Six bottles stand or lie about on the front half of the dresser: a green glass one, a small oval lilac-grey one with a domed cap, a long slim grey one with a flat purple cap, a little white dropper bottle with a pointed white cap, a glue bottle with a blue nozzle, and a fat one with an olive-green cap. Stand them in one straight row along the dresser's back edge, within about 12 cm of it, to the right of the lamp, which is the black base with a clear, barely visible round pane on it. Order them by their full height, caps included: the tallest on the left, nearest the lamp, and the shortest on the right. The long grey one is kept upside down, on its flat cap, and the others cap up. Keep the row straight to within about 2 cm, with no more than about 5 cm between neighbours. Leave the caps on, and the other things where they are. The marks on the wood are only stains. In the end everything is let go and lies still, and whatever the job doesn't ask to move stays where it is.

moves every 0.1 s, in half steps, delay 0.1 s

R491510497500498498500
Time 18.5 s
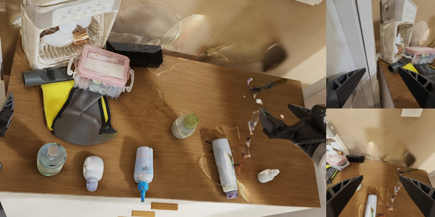C560 R632659330480560578597501524089e675643211 L474691335524529593597503474090e487715215

R483520495
R461550486500492498500
R446572481500488498500
R430588473496482499500
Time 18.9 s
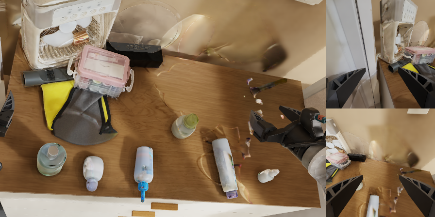C560 R625667328477559578596499529089e675642210 L474691335524529593597503474090e487715215

R424590470496480499500
R420592471498476500500
R418594470498474500500
R426592472496472503500
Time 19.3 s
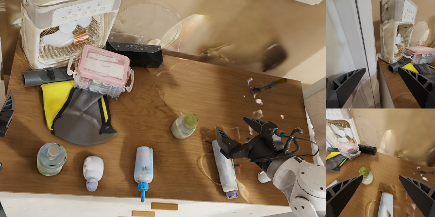C560 R610685323466559573590498544089e675643211 L474691335524529593597503474090e487715215

R431588475498470502500
R456564493498482502500
R472540505498490502500
R487516508
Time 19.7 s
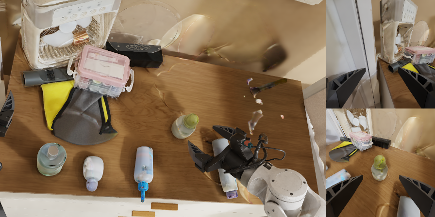C560 R600697321454558567582499557089e675646215 L474691335524529593597503474090e487715215

R494508501
hold
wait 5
R495506509
R491514518
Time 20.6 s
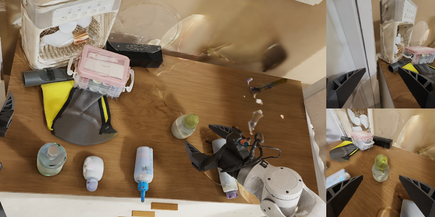C560 R599698322453558567582500557089e675648218 L474691335524529593597503474090e487715215

R482526527
R476532535
R473532533
R477528530
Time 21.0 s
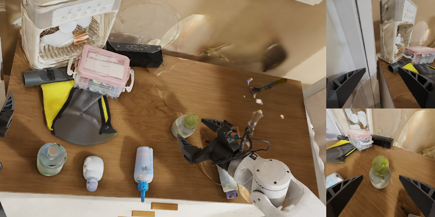C560 R595704328453558567582500557089e674653225 L474691335524529593597503474090e487715215

R484522523
R487518518
R494510511498500500460
R499504504498500500460
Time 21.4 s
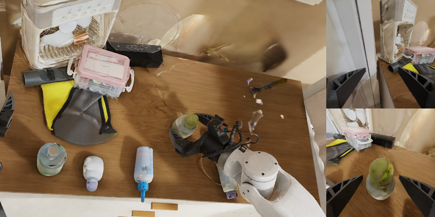C560 R592708332453559566582500558076e672657230 L474691335524529593597503474090e487715215

R500500502500500500460
R500498500500500500460
R500498500500500500460
R500498500500500500460
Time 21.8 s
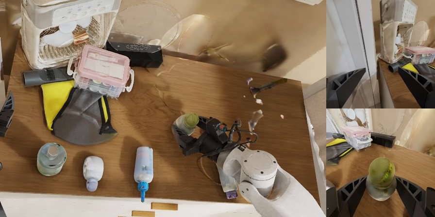C560 R592708332453559566582500557056e672658230 L474691335524529593597503474090e487715215

R500498500500500500460
R500482500
R500466500
R501442504
